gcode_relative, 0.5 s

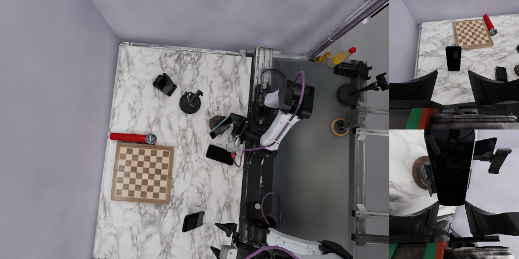R 160 -195 96, 78 -41 -48, 35 -34 87, 71. L 227 288 241, 92 -10 -38, -11 -99 -1, 87. Camera 333 -54 1054, 1 -8 -100, -100 -8 0

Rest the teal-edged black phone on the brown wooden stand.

T1 G91 G1 X-2.7 Y2.7 Z-10.1 A0.1 B0.2 C-0.3 S29.9
T2 G91 G1 X0.0 Y0.0 Z0.0 A0.0 B0.0 C0.0 S86.7
